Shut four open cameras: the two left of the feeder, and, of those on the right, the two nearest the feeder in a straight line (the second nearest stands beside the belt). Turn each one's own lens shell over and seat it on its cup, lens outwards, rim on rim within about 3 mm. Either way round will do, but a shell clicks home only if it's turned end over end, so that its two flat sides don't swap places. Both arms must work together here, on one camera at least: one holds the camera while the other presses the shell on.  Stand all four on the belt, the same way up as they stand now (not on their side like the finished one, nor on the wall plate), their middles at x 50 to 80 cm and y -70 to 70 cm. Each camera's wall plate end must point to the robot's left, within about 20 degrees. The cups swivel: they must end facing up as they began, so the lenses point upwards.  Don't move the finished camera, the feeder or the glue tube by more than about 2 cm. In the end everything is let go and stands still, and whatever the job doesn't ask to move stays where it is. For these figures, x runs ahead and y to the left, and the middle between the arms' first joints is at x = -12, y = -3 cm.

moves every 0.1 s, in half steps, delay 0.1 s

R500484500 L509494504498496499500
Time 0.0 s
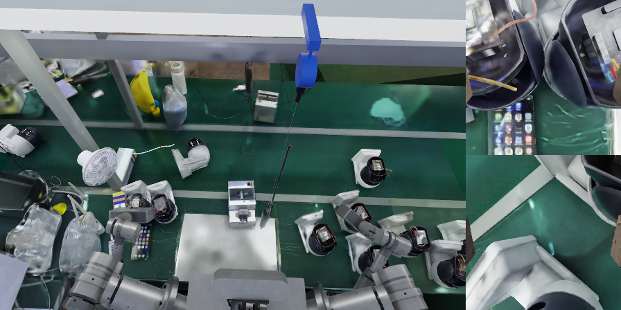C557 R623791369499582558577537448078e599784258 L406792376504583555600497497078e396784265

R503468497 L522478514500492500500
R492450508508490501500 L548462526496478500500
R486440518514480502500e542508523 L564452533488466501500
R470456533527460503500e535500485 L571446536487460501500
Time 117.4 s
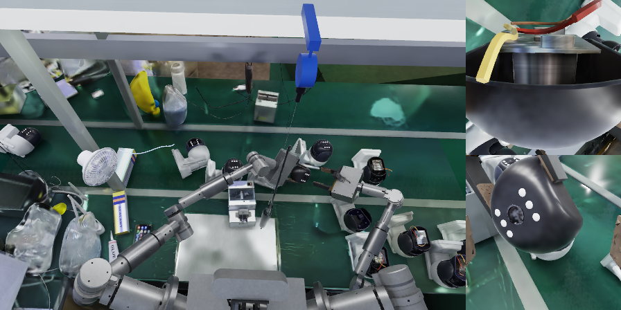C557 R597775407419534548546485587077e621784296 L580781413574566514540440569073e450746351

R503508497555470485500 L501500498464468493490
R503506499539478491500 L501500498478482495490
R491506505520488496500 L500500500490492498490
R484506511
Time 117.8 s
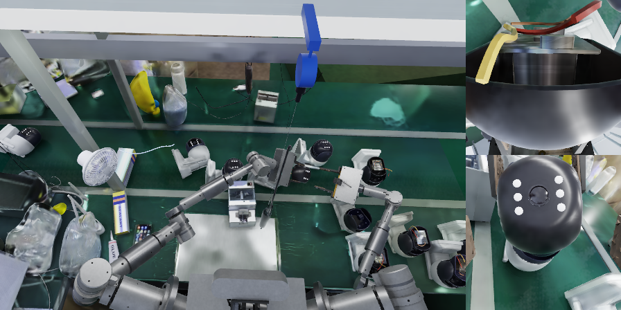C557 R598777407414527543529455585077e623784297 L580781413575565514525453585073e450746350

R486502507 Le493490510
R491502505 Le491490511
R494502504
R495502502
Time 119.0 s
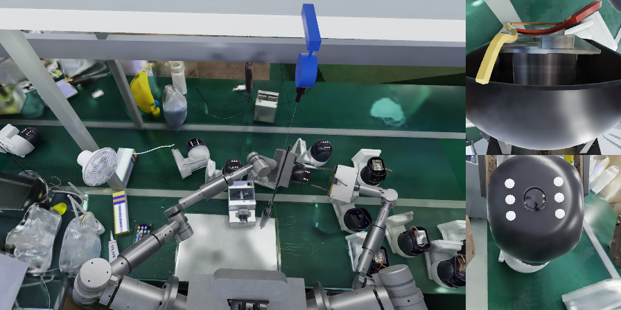C557 R593779409416531544527453584077e622784297 L580781413575565514526453585073e450746351

R471520511503500488500
R470516513501500494500
R473512512
R483506508
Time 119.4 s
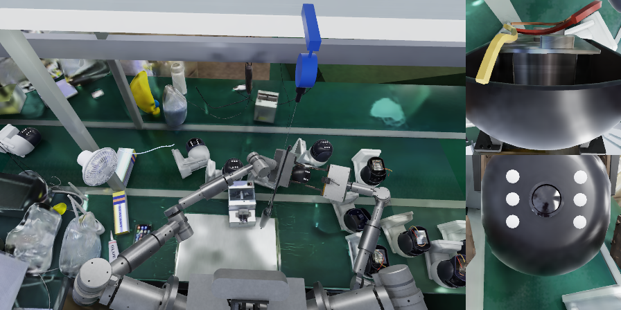C557 R587783411418535545524451583077e620784297 L580781413575565514526453585073e450746351

R491504505
R497500503502500501488
R500500500502500501488
R500500500500500500493
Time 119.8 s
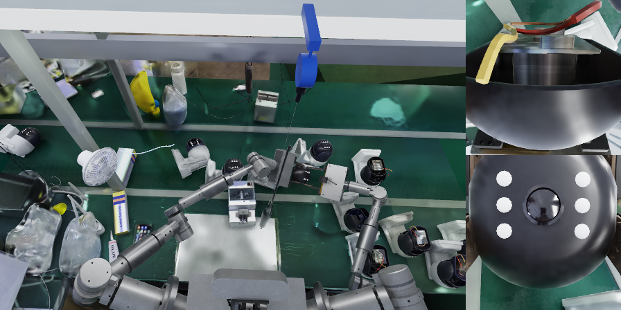C557 R586783412418535545525450583073e619784297 L580781413574565514526453585073e450746351

R500500500501500498493
R500500500500500500493
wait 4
L500500500500500500514
L500500500500500500506
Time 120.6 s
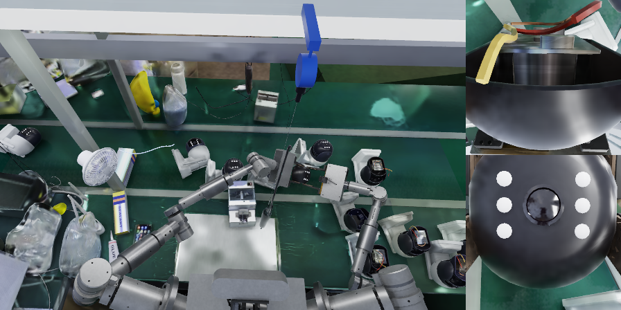C557 R586783412418535545525450583073e619784297 L580781413575565514526453585075e450746351

hold
hold
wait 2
L488492497
L477482497
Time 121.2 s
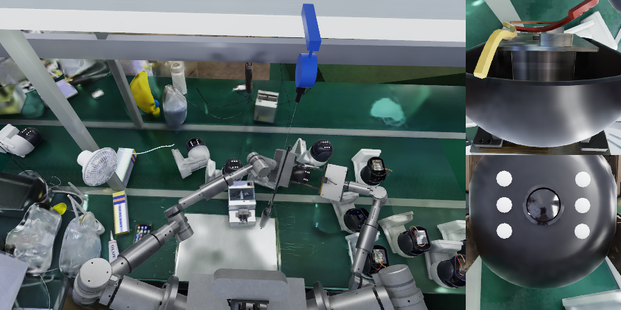C557 R586783412418535545524450583073e619784297 L580780412575565513525453585079e448746352

L450460493
L428442490
R507500494497506497490 L419436490
R516500488494510495490 L417436489
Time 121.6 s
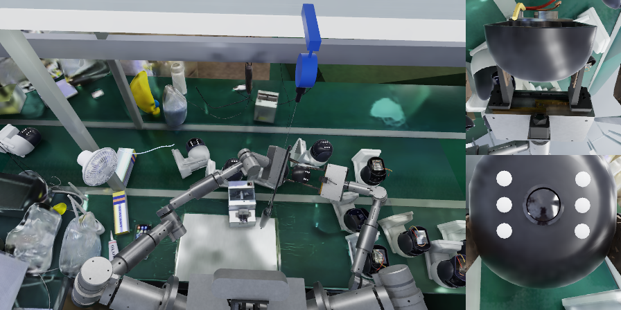C557 R587783412419536546525451583073e619785295 L568768410575565513526453584079e439749353

R537498475486520492490 L440454493514512504500
R555498465482530487504 L462472496526522505500
R577498449475540482500 L477480498542536508500
R593498439470550480490 L483486499559550511500
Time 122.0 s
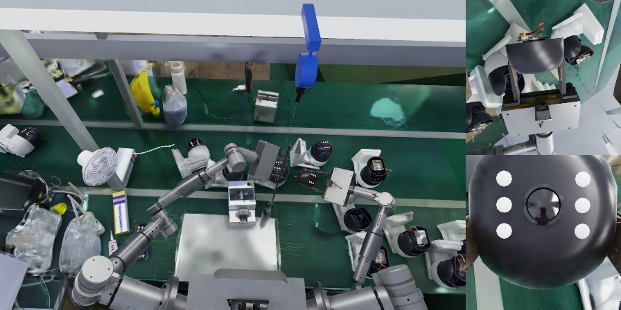C557 R597783405433549555539460583073e620786287 L558761409575565513541439568079e430749356

R599496435469554477490 L485486500565556511500
R600496433466554478504 L485486500567556512500
R603496432467552476500 L484484502567556512500e479486513
R603494432467552476490 L485484500567558512500e482488512
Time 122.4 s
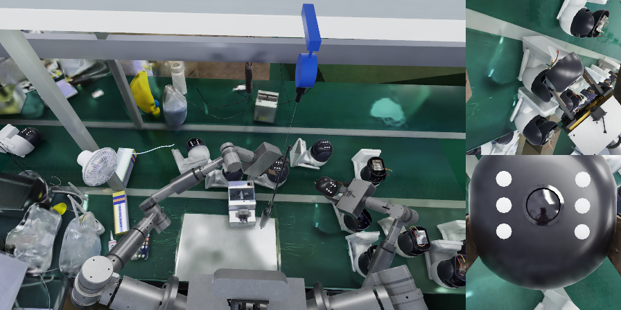C557 R618782391466572560565472571073e625786280 L555758409575565514564424508079e424746360

R603492432465554476490 L486484498567558512500
R602492434465554476504 L483484499569558513500
R589492443472546479500 L483486499566558514500
R577494449475540482490 L485484500565558516500
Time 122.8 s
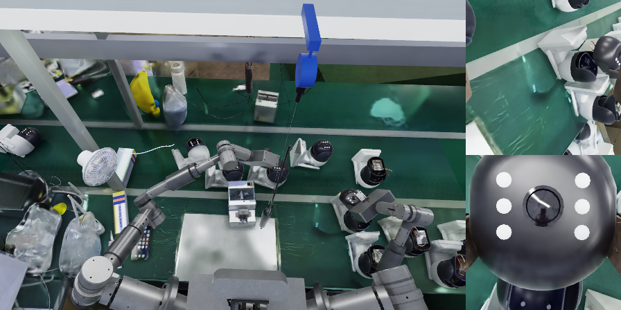C557 R639781377500589546584475548073e633784283 L552755408575565513559443443079e420742363

R556518464483528488490 L485484500565558516500
R538540478490516493504 L485484500565560516500
R520544485495508498500 L484484502563560515500e491480511
R507536494498502499490 L485482500563560515500e491482509
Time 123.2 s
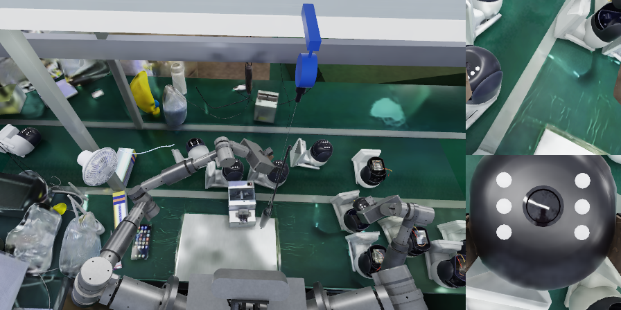C557 R648787371512592537589473538073e637783282 L549751408573568512527488404079e416735366

R501520498 L487486499555550514500
R501506498500500500504 L489488500550544511500
L491492500533530508500
R500500500500502500490 L494494499518516504500
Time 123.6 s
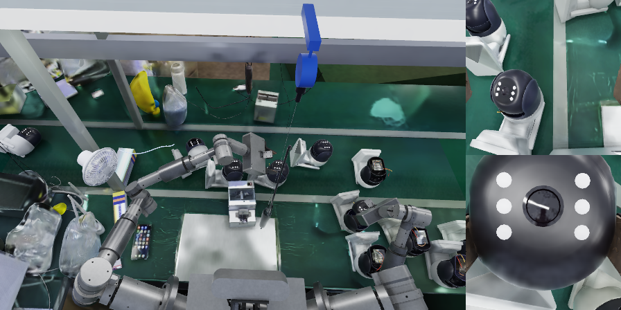C557 R648789371512592537589473538073e636783279 L547749408571569513495524403079e415732368

L497498501508508501500
R500500500500500500504
hold
R500500500500500500490
